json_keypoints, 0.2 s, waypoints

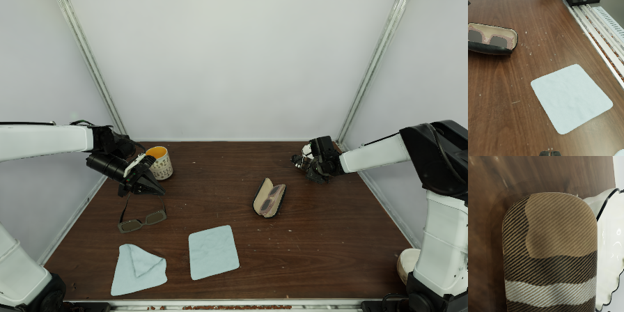R 484 -343 49, 70 -26 -66, 57 -35 74, 71. L 255 212 171, -21 -85 -48, -97 24 1, 0. Camera -87 6 580, 77 0 -63, -1 -100 0
{"right": {"points": [400.0, -311.8, 128.8, 458.5, -326.5, 15.4, 510.5, -358.9, 83.2]}, "left": {"points": [280.2, 314.4, 228.7, 244.8, 214.5, 171.5, 264.2, 209.7, 171.4]}}

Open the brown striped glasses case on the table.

{"right": {"points": [407.0, -314.8, 121.1, 465.0, -329.7, 7.5, 517.4, -362.0, 75.6]}, "left": {"points": [279.9, 314.4, 229.4, 244.6, 214.3, 172.4, 264.0, 209.6, 172.2]}}
